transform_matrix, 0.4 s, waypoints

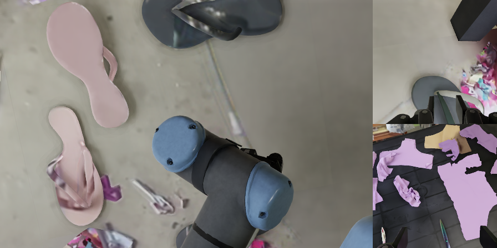R 374 -362 432, 51 1 -86, 1 -100 -1, 88. L 217 544 -571, -44 -55 -71, -90 26 36, 30. Camera 468 786 368, -12 -12 -99, 3 -99 11
right matrix: 0.861 0.008 0.508 0.374 0.003 -1.000 0.011 -0.362 0.508 -0.008 -0.861 0.432; gripper: 0.088
left matrix: 0.016 -0.896 -0.443 0.217 -0.797 0.256 -0.547 0.544 0.604 0.362 -0.710 -0.571; gripper: 0.030

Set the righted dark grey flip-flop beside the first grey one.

left matrix: 0.178 -0.906 -0.384 0.208 -0.983 -0.178 -0.037 0.569 -0.035 0.384 -0.923 -0.569; gripper: 0.039
